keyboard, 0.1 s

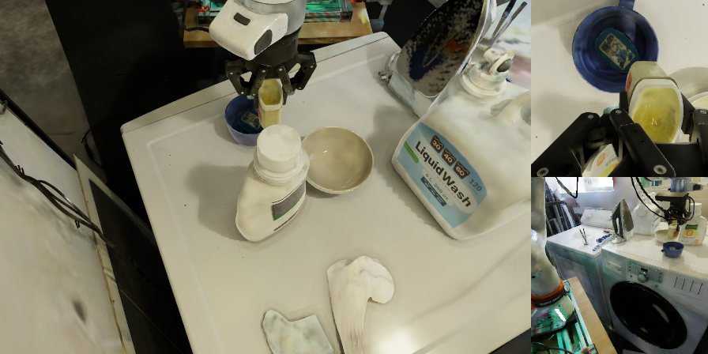R 2 467 395, -1 100 2, 99 1 11, 42. Camera 595, -1 89 46, 100 1 0

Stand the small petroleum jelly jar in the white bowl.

> d11 s5 e3 x41
